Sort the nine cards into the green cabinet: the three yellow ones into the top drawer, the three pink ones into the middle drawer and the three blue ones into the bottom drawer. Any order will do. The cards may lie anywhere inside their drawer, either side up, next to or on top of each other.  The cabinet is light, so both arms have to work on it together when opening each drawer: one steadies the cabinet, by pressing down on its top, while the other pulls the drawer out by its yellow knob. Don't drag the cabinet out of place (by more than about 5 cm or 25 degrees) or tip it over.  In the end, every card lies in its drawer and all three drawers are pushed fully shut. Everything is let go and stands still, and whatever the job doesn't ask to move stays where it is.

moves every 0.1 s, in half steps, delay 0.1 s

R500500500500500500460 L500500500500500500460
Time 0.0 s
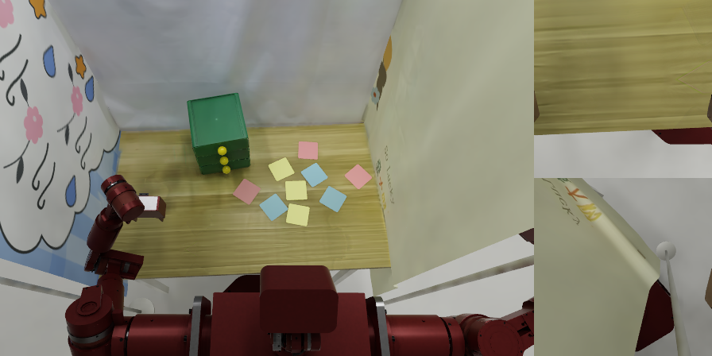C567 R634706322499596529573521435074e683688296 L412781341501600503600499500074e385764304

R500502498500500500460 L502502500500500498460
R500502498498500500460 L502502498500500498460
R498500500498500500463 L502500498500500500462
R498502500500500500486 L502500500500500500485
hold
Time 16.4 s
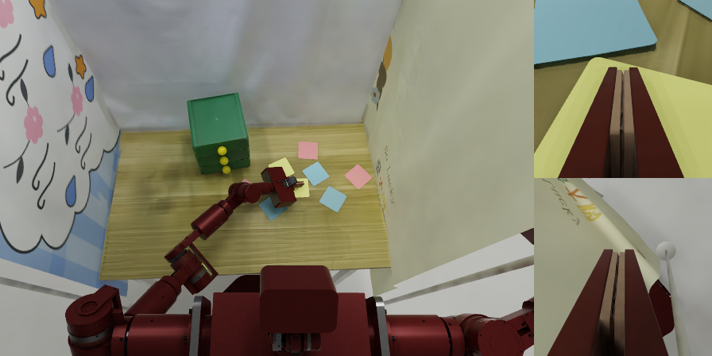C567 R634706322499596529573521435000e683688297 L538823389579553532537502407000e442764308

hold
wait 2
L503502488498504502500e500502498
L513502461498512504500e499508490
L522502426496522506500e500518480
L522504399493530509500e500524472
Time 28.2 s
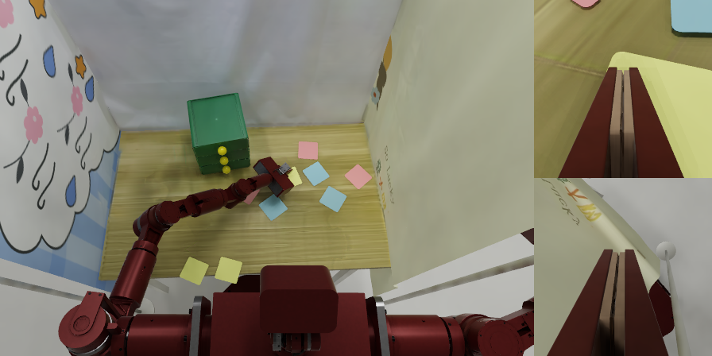C567 R634706322499596529573521435000e683688297 L530823397560567544553508415000e435736330

L546502353496568506500e477490508
L500500500500500500500
L500500500500500500500
L514504453502528504500
L505500484498510500500
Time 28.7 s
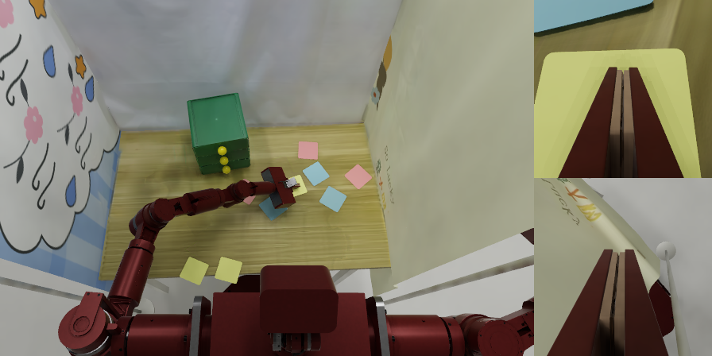C567 R634706322499596529573521435000e683688297 L535823383567569527530508405000e433735331

L498500504
hold
hold
L500472498
L500440498
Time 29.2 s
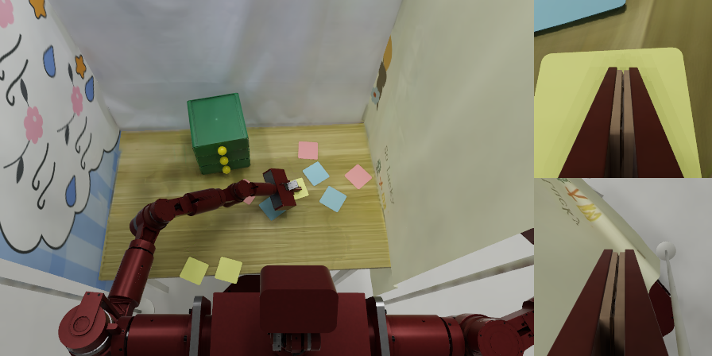C567 R634706322499596529573521435000e683688297 L535822382567569526530507405000e432734331

L498458506
L497488508
hold
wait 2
L506498498500498498500e502502498
L520490500503496492500e500514494
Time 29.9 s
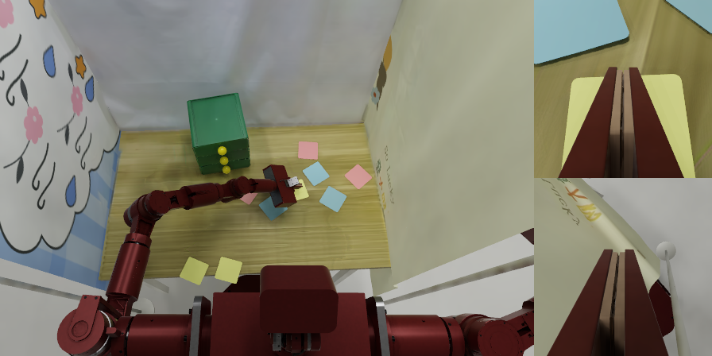C567 R634706322499596529573521435000e683688297 L535816383567568528531508405000e431730333

L534482503505494486500e501532488
L540480505505488484500e499544482
L535482509505484484500e500552478
L523488514505480486500e498562472
L505500516501476488500e495570463
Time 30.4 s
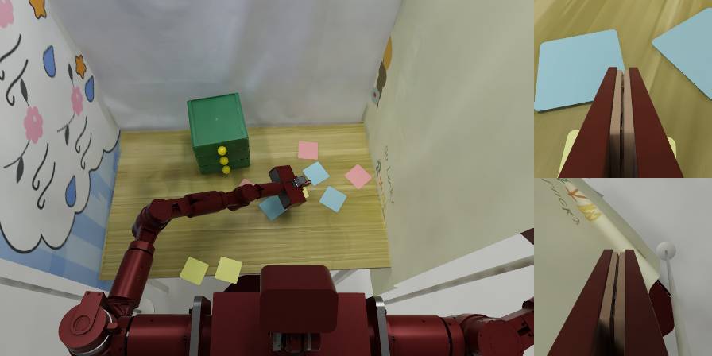C567 R634706322499596529573521435000e683688297 L543810387572557540542511410000e431740329

L487522513493470493500e493574457
L473538506488472499500e497564460
L468544499486478501500e497554462
L466548493488482505500e497546466
L471542490488486505500e498534472
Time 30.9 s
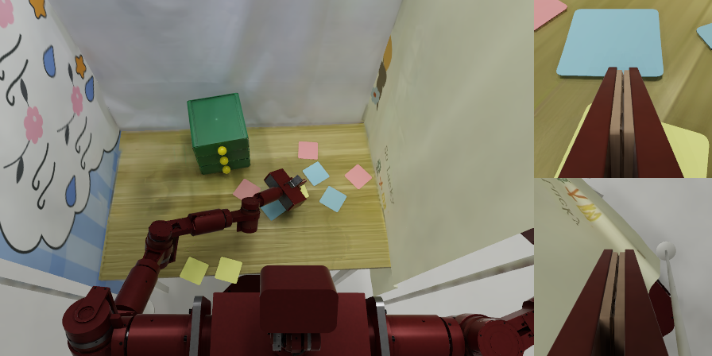C567 R634706322499596529573521435000e683688297 L537819388562560551562503422000e430754320

L483526493492494503500e497520484
L492510497e498506494
hold
hold
hold
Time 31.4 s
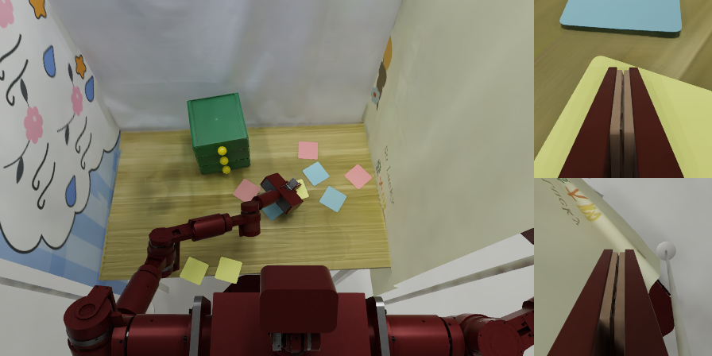C567 R634706322499596529573521435000e683688297 L534822387559563550564501423000e430758317

hold
L500504500e502504496
L502510504502500498500e505506492
L502512504e504506494
L500506502e502502498
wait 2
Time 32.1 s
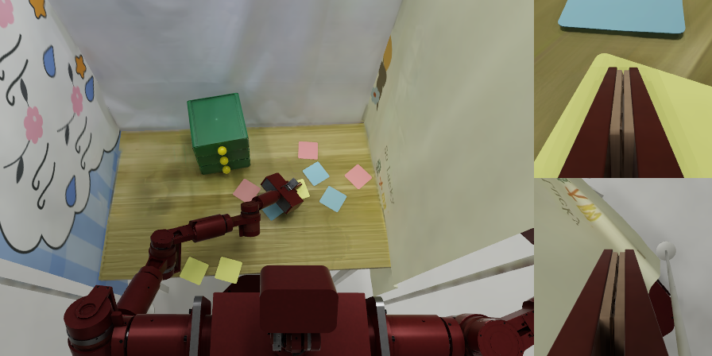C567 R634706322499596529573521435000e683688297 L535823388561561551564501423000e431759316

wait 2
L503502488
L508502477
L510502473
L510502475
L510502475
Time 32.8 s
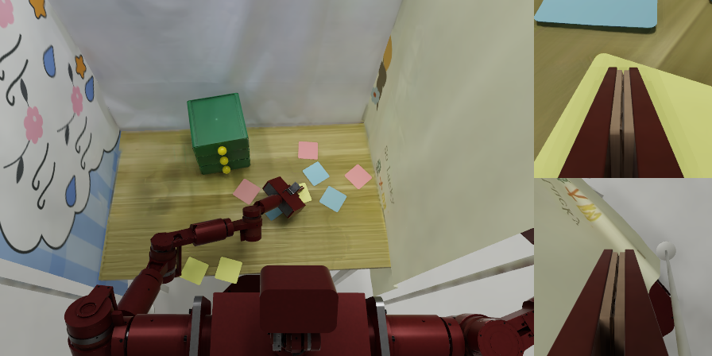C567 R634706322499596529573521435000e683688297 L537823383560561551564501423000e431761314

L510502473
L510502473
L508502479
L504502478
L502502474
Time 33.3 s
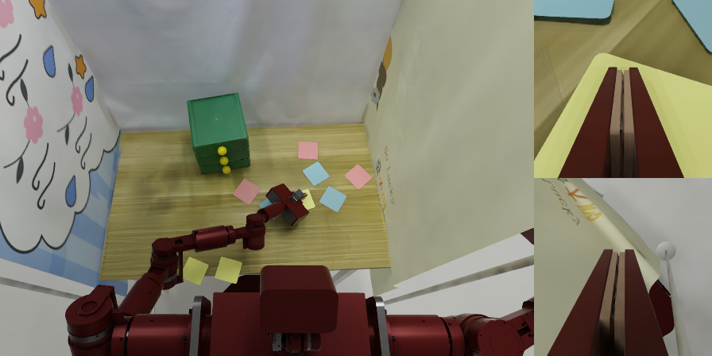C567 R634706322499596529573521435000e683688297 L540823376560561551564501423000e431764311

L500502472
L500502472
L502502474
L502502474
L502502472e492504495
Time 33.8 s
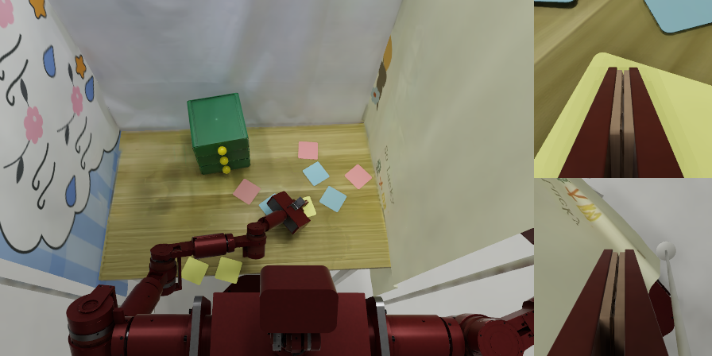C567 R634706322499596529573521435000e683688297 L540823369561561551564501423000e429767308

L502502478e494502500
L498500480
L494500473
L492502473
L492502473
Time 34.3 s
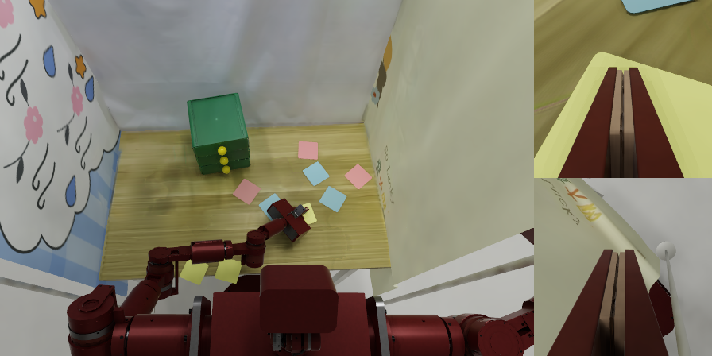C567 R634706322499596529573521435000e683688297 L540823362561561551564501423000e427769305

L494502473
L494502473
L494502473
L494502477
L492502479
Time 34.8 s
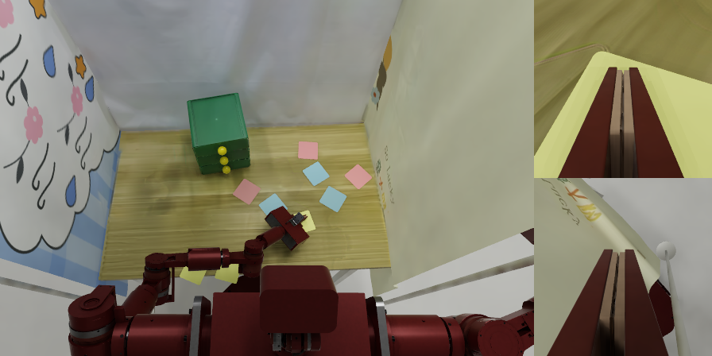C567 R634706322499596529573521435000e683688297 L539823355561561551564501423000e424772302

L488502477
L486502475
L488502475
L488502477
L486502477
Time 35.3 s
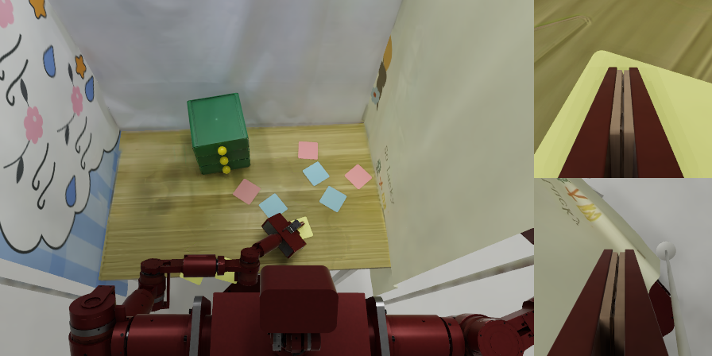C567 R634706322499596529573521435000e683688297 L536823349561561551564501423000e421775298

L486502475
L490502479
L488502481
L484502479
L482502478
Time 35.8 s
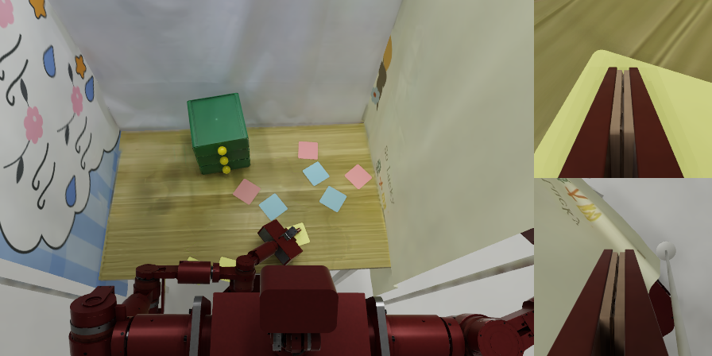C567 R634706322499596529573521435000e683688297 L532823343561561551564501423000e417777295

L482502478
L482502478
L484502477
L484502477
L485502483
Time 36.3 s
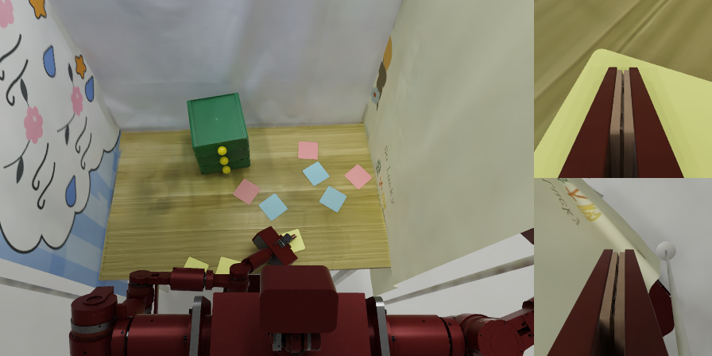C567 R634706322499596529573521435000e683688297 L528823337561561551564501423000e412779291

L483502483
L482500480
L480502480
L480502480
L480502480
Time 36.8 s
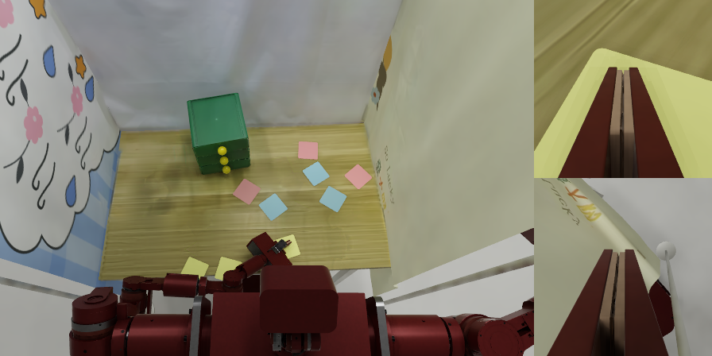C567 R634706322499596529573521435000e683688297 L523823332561561551564501423000e407780287

L480502480
L480502480498498500500
L483502485
L483502485
L479502484
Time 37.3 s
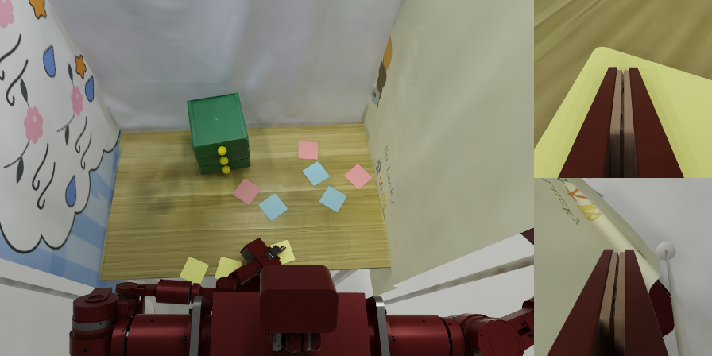C567 R634706322499596529573521435000e683688297 L518823327560561551564500423000e402781283

L477502482
L477502482
L477502482
L477502482
L477500482
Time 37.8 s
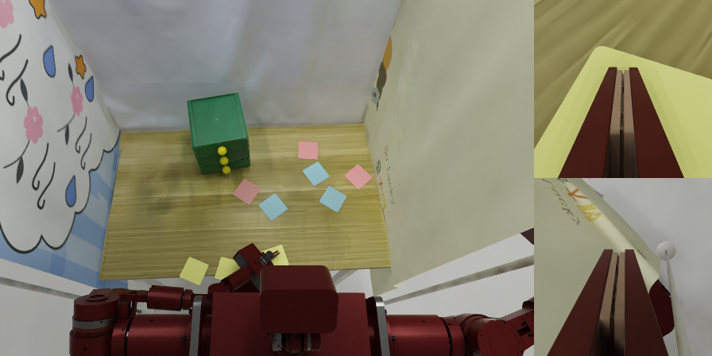C567 R634706322499596529573521435000e683688297 L512823322560561551564500423000e397781279

L481502486
L481502486
L479500484
L477502486
L475502486
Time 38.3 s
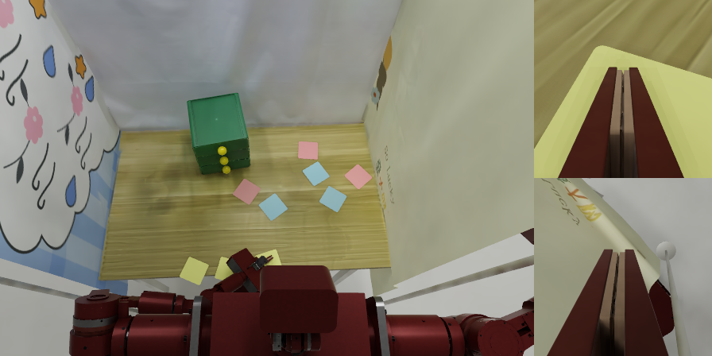C567 R634706322499596529573521435000e683688297 L507823318560561551564500423000e391780275

L475502484
L477502486
L479500486
L479502486
L489502493e494502479
